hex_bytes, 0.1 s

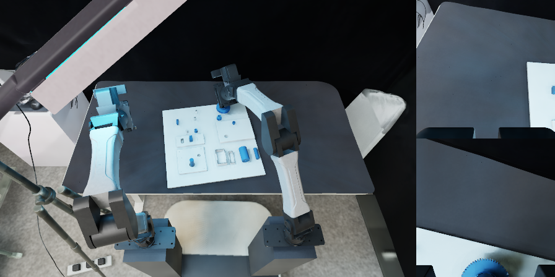R 68 858 740, -24 77 59, 93 1 38, 30. L -286 720 518, -16 70 69, 97 0 23, 0. Camera 917, 0 84 55, 100 0 0

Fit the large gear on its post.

80874280484483E7CAFFF800800800800800800FFF
